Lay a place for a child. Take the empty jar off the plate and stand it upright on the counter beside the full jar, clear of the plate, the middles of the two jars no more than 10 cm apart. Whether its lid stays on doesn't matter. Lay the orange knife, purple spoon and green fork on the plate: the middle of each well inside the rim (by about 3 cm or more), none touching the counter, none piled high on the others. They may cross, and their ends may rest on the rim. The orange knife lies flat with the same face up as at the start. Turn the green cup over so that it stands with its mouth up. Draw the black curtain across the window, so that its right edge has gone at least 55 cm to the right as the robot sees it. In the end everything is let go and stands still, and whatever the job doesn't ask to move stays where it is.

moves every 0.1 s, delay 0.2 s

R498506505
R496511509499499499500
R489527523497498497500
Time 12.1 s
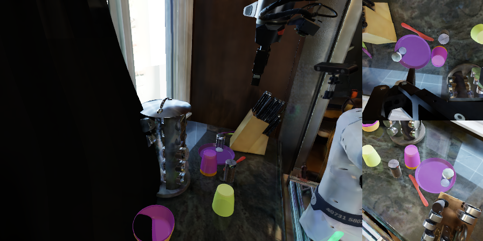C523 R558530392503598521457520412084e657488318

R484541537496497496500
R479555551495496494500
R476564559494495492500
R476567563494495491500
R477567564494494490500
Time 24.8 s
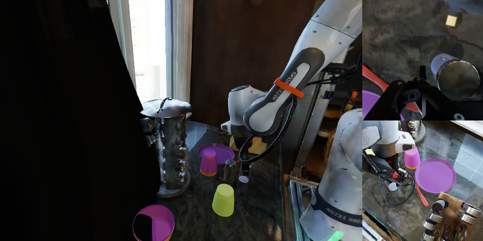C523 R568623400521598495476500403057e614471350

R499464500501503501500
R497448502501505501500
R492449511504519502500
R488456517506532503500
R486472523508544503495
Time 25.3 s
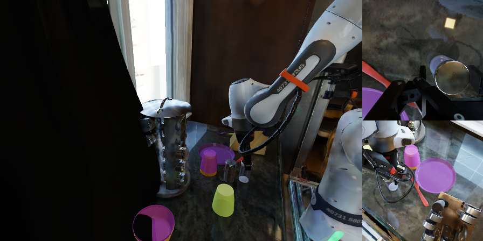C523 R568614400522597494473500404057e621471346

R487485527508550502495
R487494530507553501493
R486498532507554501500
R487502533507554500495
R488507535506555500500
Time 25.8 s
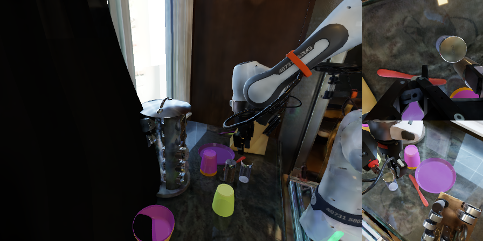C523 R565603407513599494427505431051e627472340

R493513534505555500495
R498517534505555500500
R505521533504555500495
R509523532504555500500
R512524531504555501494
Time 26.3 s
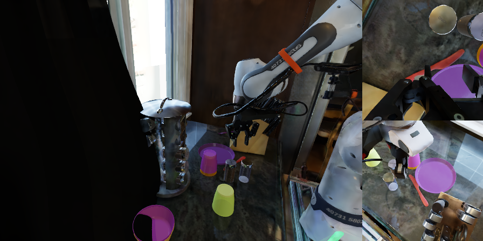C523 R565602416506600495400505493045e623471340

R513525530504555501500
R513525527503551501495
R512525524503548501500
R508523519502537501500
R505520515501528500500
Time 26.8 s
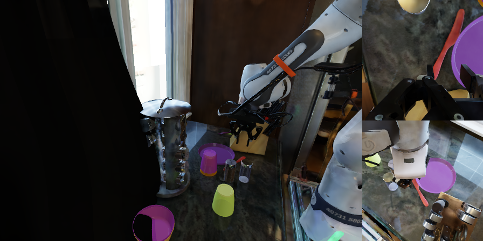C523 R571607426501600499418502557038e618471344

R501516510500518500500
R498514508500511500500
R496512506500507500500
R496511506500505499500
R496511506500504499500
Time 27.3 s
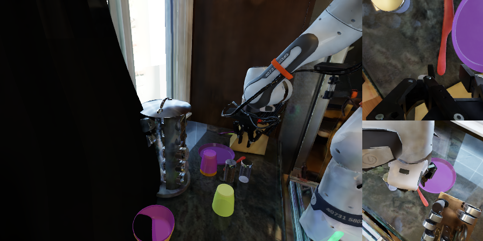C523 R574610429499600500435500576037e616471346

R496512506500504499500
R497511505500503499500
R498509504
R499506503
R499502503
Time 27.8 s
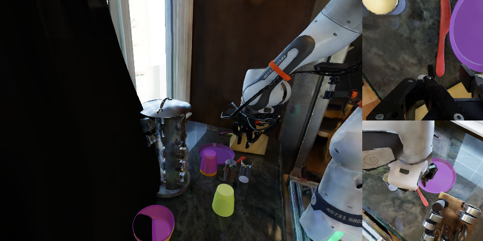C523 R573611430500600501438499578037e614471348

R500499502
R500497501
R500497499
R501497498
R501498498
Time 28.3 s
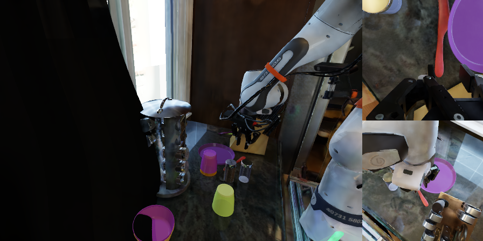C523 R573613431500600500439500579037e612471351

R501498498
R501498498
R501498498
R501498498
R503505501
R505512504
R508526508500499500494
R511539512500499500494
R510546511499499500494
R509548509
R506542507
R504535507
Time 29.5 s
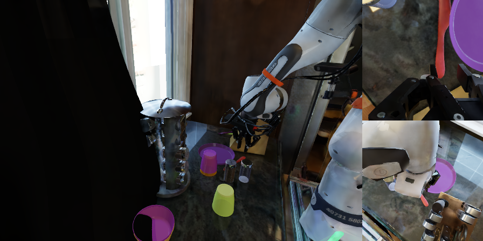C523 R574620433499600501439499580031e609472356

R502526507
R500520507
R499516506
R499515506
R499513505
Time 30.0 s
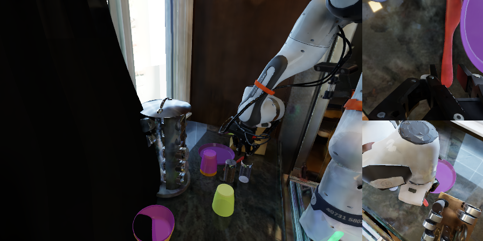C523 R576629433500600500440500580031e603474366

R498512505
R498510504
R498509504
R498509504
R498508504
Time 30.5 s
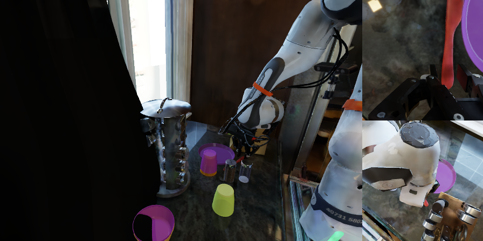C523 R576631433500600500440500580031e601475367

R498508503
R498506502
R498504501
hold
hold
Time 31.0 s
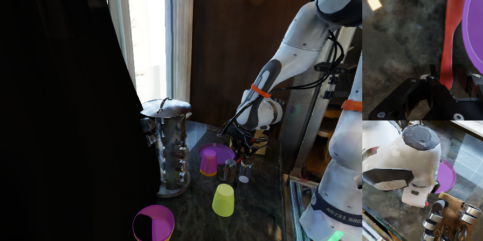C523 R576633434500600500438500579031e600476370

R501497500
R501497499
R501497499
R501497499
R501497499
R501497499
R501497499
R501497499
R501497499500500500468
R501497499500500500468
R501497499500500500469
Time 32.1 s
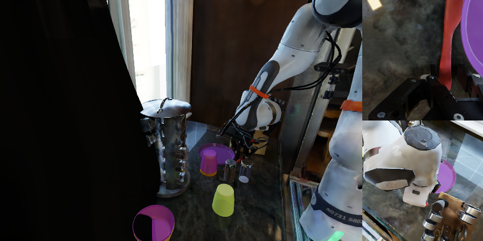C523 R575634435500600500438501579031e599476370

R501498498500500500482
R501499498500500500484
R501499497500500500484
R501500497500499500484
R501500497
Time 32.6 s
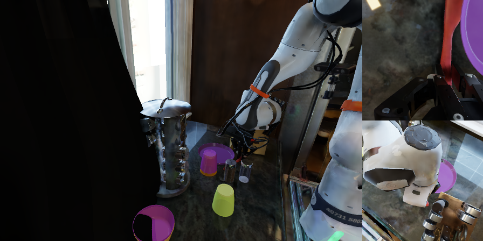C523 R575633435500600500438500579016e600476370

hold
hold
hold
hold
hold
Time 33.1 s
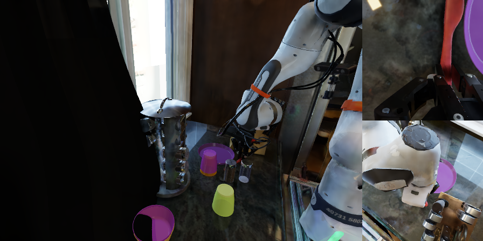C523 R576633434500600500438500578016e600476369

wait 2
R500499495
R500498489
R500486486
R500475487
R501459491
R501447494
R497438498501498500490
R495434501501494501490
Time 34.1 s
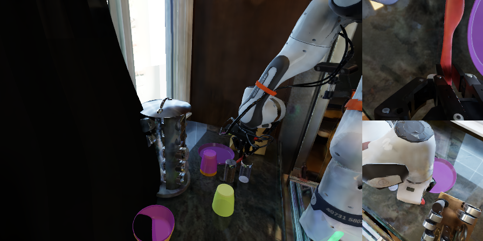C523 R575627431500600499436501577016e605474362

R487434507502484500490
R480436513502475500490
R473453519503467500490
R469469523503462499490
R467487525503460498490
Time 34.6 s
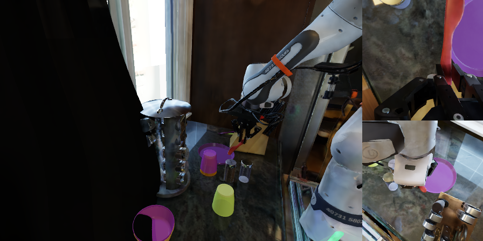C523 R571604431498600501423498564016e617471345

R467498527503459497490
R466504529503459496490
R465508532503459496490
R463510535503459497490
R461511536503459497490
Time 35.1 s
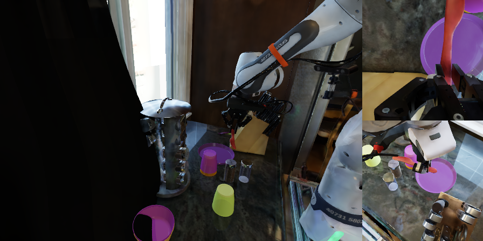C523 R559596436495600505401494515016e617471346

R459511535503459498490
R458511534503459498490
R457516533503459499490
R457520533503460499490
R460537531503464498490
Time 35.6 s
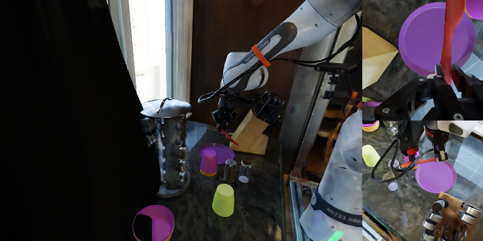C523 R547596444493600507408496460016e609472354

R464552530503468498490
R471562525502477498490
R477567520501485498490
R483560515500492498490
R487552512499496499490
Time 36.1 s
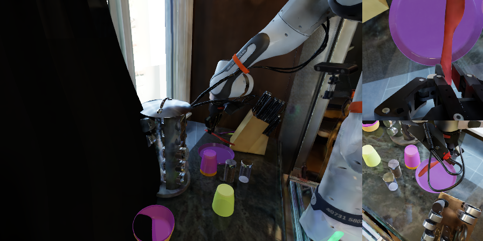C523 R537606451490599508434499425016e597475364

R489541510
R491534510
R492528510
R492525509
R492523508
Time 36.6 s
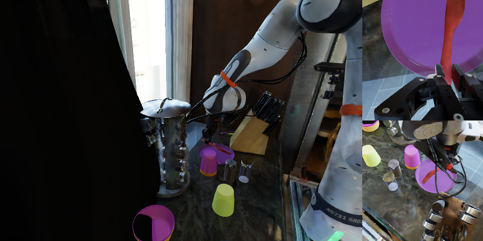C523 R535620452491599508439500421016e588480372

R492522508
R493520508
R493519508
R493517508
R493516507
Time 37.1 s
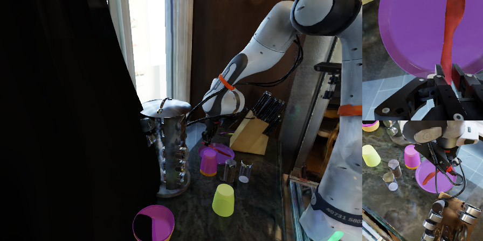C523 R535623452491599508439501421016e586481374

R493515507
R493515507
R494514507500501500514
R496512505500501499512
R498508502500501499512
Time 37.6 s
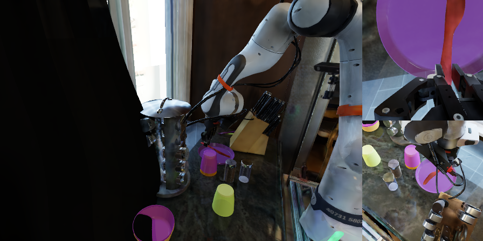C523 R534625453490599507439500421016e585482375

R499503500500501500507
hold
R501496498
R501495498
R501496497
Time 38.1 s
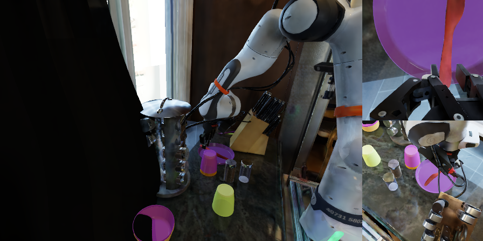C523 R533629455491599508438500421028e582485377

R501496497
R501496497
R501496497
R502496497
R502497497
R502498496
R503499496
R502500497
hold
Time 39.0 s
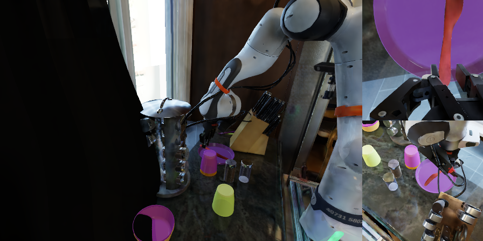C523 R533627454490599508438500422028e583484377

hold
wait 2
R500491501
R500483501
R504464506499496497500
R509449512499493495500
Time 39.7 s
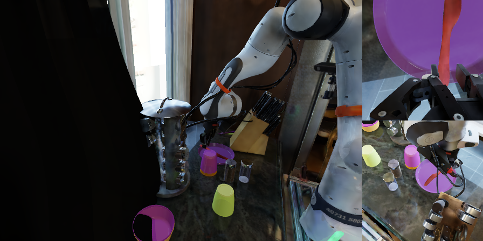C523 R533627454490599508438500422028e584483376

R524453532500482489505
R535465550501473484505
R544483564501466480509
R548498572500463477505
R547507577498463475508
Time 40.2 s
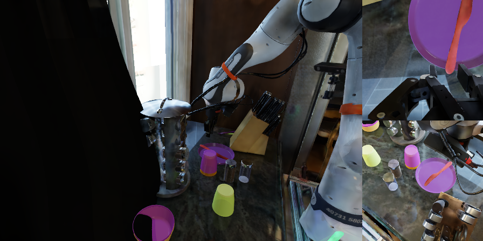C523 R539611460498600506452504412033e589480373

R545513579497464473505
R542514580497466472508
R541514580496467472500
R539512576496469472507
R537510573496471473500
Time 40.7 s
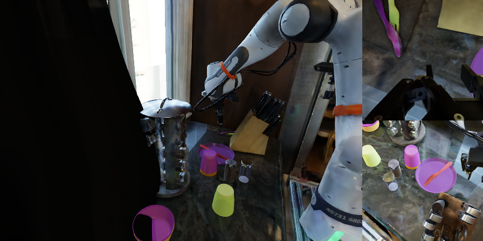C523 R558609483523597508496509401043e586486382

R529509560496477478500
R521508548497483482500
R512507534498489488500
R506505524499492491500
R504504517500494493500
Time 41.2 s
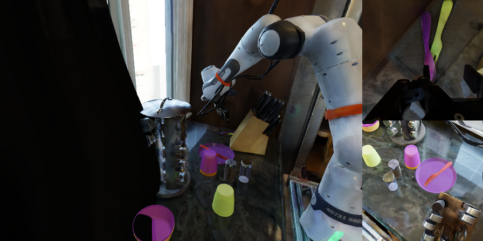C523 R570610501543590513524502403048e581496393

R503504514500495494500
R503504512500496495500
R503505512500496495500
R502505511500497496500
R501505509500498497500
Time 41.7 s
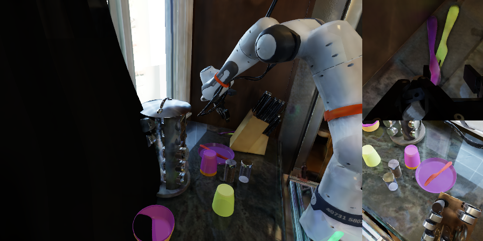C523 R571610504545588514528501404048e579498395

R500503505
R500501502
R499498499
R500497498
R500497497
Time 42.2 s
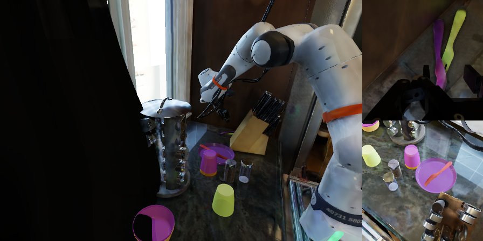C523 R571612507548587515530500405048e578501397

R501498497
R501498497
R501498497
R500498497
R500498497
R500498497
R500506495500499501500
R501514494
R501528493500497501493
R500540494500496501493
R499543496501497500493
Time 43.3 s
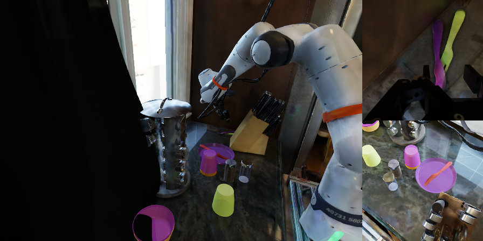C523 R572613506548586515530500405048e577501397

R498543499
R497537503
R496532505
R496526506
R495522506
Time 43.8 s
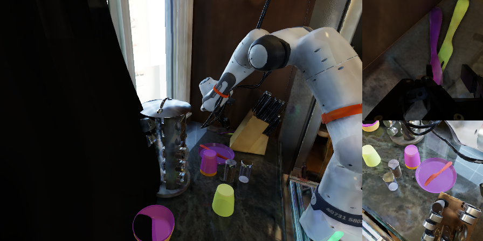C523 R572624503548587515534498406041e576504398

R495518507
R495517507
R496515507
R496514508
R496513508
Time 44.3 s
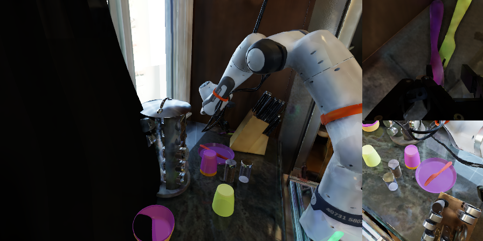C523 R572629503548586515534498406041e575506399

R496511508
R496511508
R496511508
R496510507
R497508506
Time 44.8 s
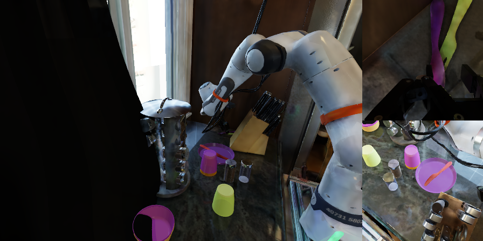C523 R572630503548586516534499406041e575507399

R499504505
R500500503
R501498501
R501497499
R500498498
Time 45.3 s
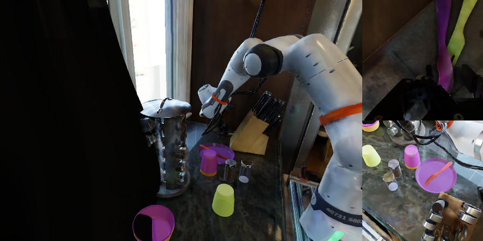C523 R571633505548586517533500406041e574509401

R500498497
R500498497
R500498497
R501498497
R501498497
R501498498
R501500497
R501501497
R501501497
R501501497
R501501497
R501501497
R501501498
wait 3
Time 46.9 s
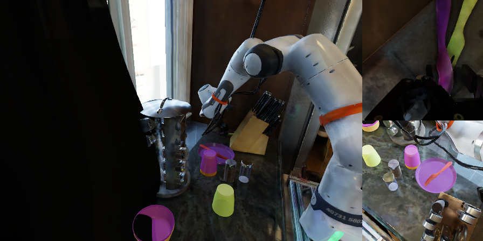C523 R572633505548586517533500406041e574509401

hold
R499499500500499501460
R499499500500499501460
R500499499500500500460
R501499499499500500472
R500500500499500500479
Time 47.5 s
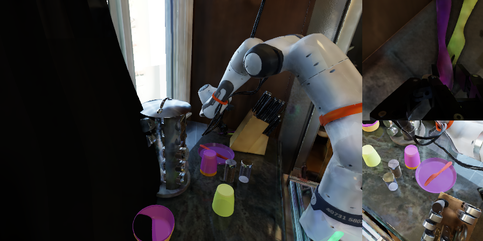C523 R571633505547586517533501406024e575509401

R500500500499500500479
R500500500499500500479
hold
hold
hold
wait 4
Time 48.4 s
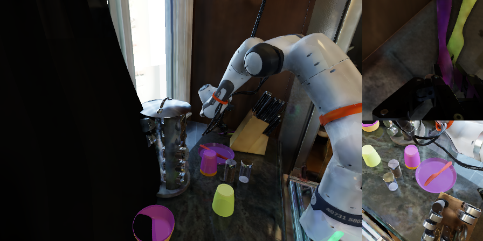C523 R572633504547587517533500406021e575509401

hold
R498493500
R497486499
R491470494
R486457490
R485457488
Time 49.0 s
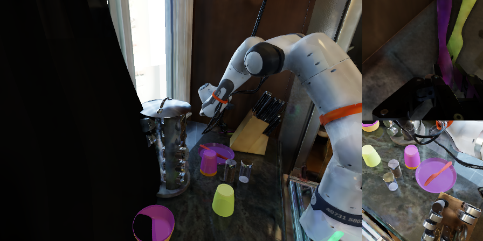C523 R571631504547587516533500406021e575507400

R486462487
R492478489
R497493490
R501503492
R502506494
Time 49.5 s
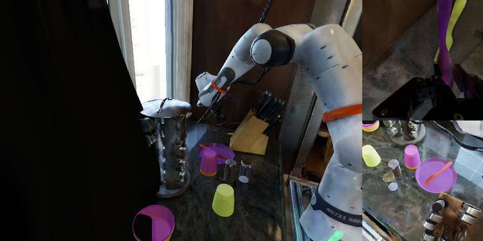C523 R566616503547587516533500406021e577501396

R502506495
R501504497
R500503498
hold
hold
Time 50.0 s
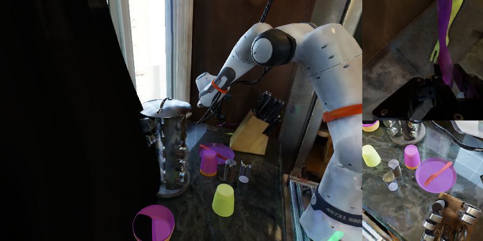C523 R567617501547587515533499406021e577500395

hold
R501499501
hold
hold
hold
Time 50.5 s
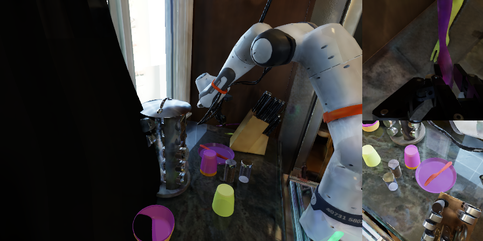C523 R567617501547587516534499406021e576500395

hold
R492499501
R485499501501502500490
R472497503500504500490
R461496506500506500490
R454497506499508500490
R451502506499510500490
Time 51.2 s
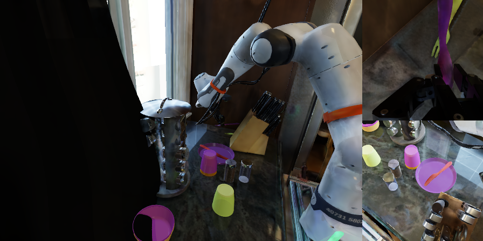C523 R563616500547586517532501405020e575501394

R453507500498514500490
R456510494498518500490
R460512479498525500490
R464511466498531500490
R466510453497536498490
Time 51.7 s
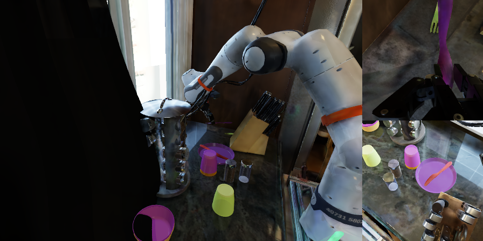C523 R548613497549586510517501401020e570506395

R468509444497539497490
R471508439496540495490
R475508437495539494490
R490508442495533494490
R503508447495528495490
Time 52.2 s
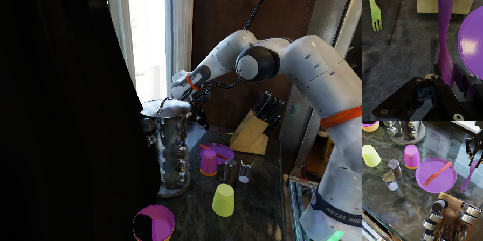C523 R538613477552584484470501405020e564511394

R519507455496521497490
R531505457496516498490
R535507461496511499490
R533511464497509501490
R520519473498506502490
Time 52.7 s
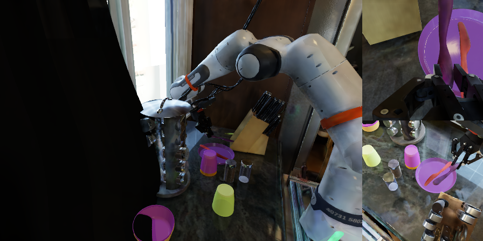C523 R543616461552579467443503418020e564509393

R510525480498504503490
R501525487498503503490
R496523492498502503490
R493519495498502503490
R491518497499502503490
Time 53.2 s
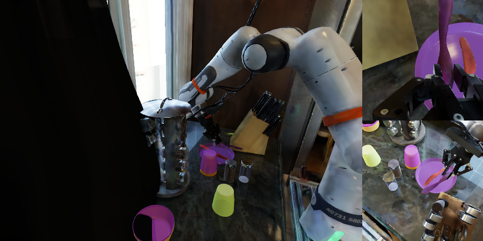C523 R551622454551578464440503420020e567504391

R491518498498502502490
R491517498498502502490
R491516498498502502490
R491514499498502502490
R490512499498502502490
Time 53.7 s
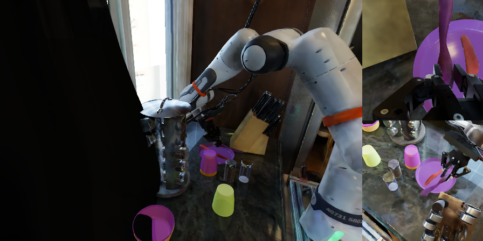C523 R552626453550578464439502421020e567505391

R490510499498502502490
R490509499498502502490
R490509500499502502490
R490509500499502502514
R492508501499501502512
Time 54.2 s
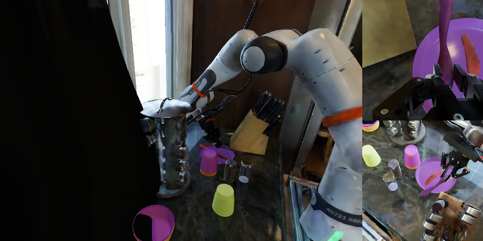C523 R552627453550578464439502421020e566505391

R494506502499501501512
R497504503499501501507
R499501503
hold
R501497499
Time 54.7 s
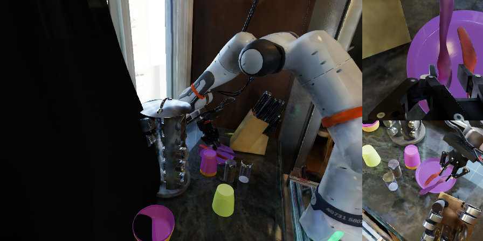C523 R549629453549579462438501421032e566507392

R500497498
R500497497
R500498497
R501498498
R501498499
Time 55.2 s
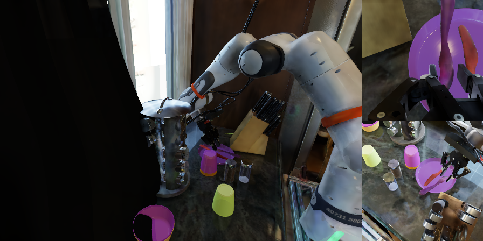C523 R549629453548579462438500422032e566508393

R501498499
hold
hold
hold
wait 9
R502501499
